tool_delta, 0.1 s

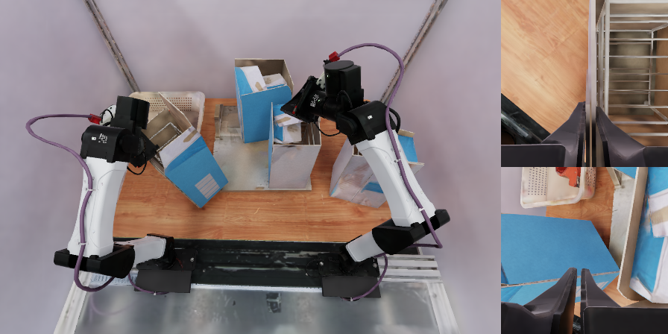R 87 535 503, -50 45 73, 73 68 8, 4. L -311 626 411, -34 78 53, 71 -15 68, 6. Camera 952, -2 86 51, 100 2 0

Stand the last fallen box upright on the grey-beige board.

R498501534502501500496 L498558491481500532494
